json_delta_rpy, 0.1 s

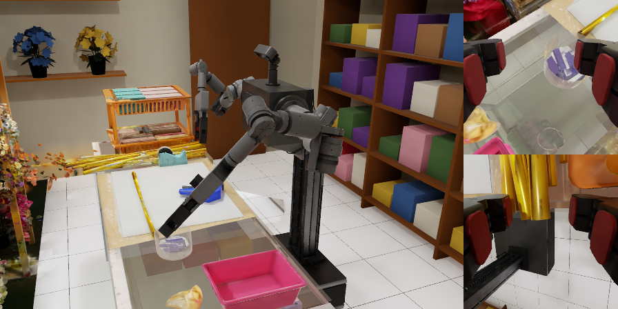R 295 -473 67, 16 40 -90, -3 -91 -41, 92. L 674 556 167, 50 -41 -76, -64 -77 0, 106. Base. Head 0 50. Camera 909 1748 832, -32 -88 -34, -94 34 0

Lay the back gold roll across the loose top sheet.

{"right": {"position": {"x": 0.0, "y": -0.4, "z": 0.3}, "grip": 0.76}}
